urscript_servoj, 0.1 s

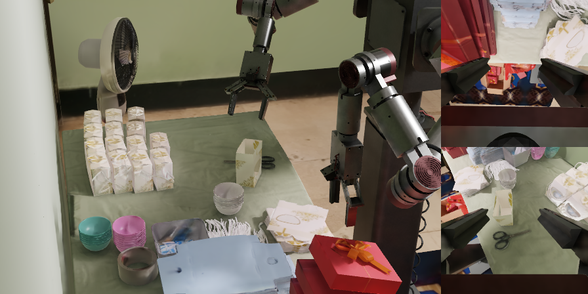R joints 146 -62 -122 -103 59 86 8, 399 -85 166, 35 57 -74, 84 -54 -2, 82. L joints 35 46 -64 -113 -80 130 -69, 315 476 192, -2 2 -100, 2 -100 -2, 83. Camera 883 1752 1149, -19 -85 -49, -98 22 0
servoj([2.5565, -1.0898, -2.1285, -1.7909, 1.0318, 1.4925, 0.1319]) # right
rq_move(2) # right
servoj([0.6134, 0.8092, -1.1173, -1.9704, -1.3910, 2.2688, -1.1965]) # left
rq_move(0) # left

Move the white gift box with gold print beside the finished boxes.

servoj([2.5733, -1.1618, -2.1896, -1.7538, 0.9867, 1.4210, 0.1157]) # right
servoj([0.6224, 0.8052, -1.1218, -1.9787, -1.3923, 2.2670, -1.1972]) # left
